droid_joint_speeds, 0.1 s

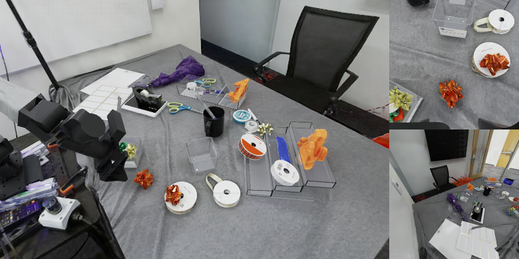R joints -46 99 61 -18 -20 -28, 298 -254 109, 60 -14 -79, -21 -98 1, 74. Camera 269 -727 623, 40 63 -67, 81 -58 -6

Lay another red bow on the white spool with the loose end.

[0.03, -0.01, 0.00, -0.01, 0.05, 0.03, 0.00]
